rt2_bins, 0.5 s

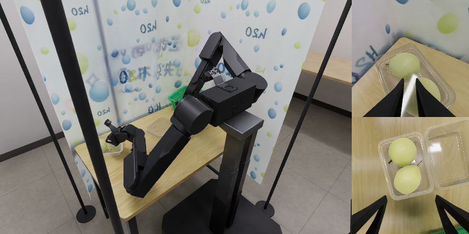R 305 -34 125, -2 38 -93, 100 2 -2, 85. L 444 407 94, 72 41 -56, 50 -87 1, 21. Camera -484 703 864, 63 -53 -56, -65 -76 0

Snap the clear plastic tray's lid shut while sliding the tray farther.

0 166 116 147 124 100 157 41 128 128 128 128 128 128 205
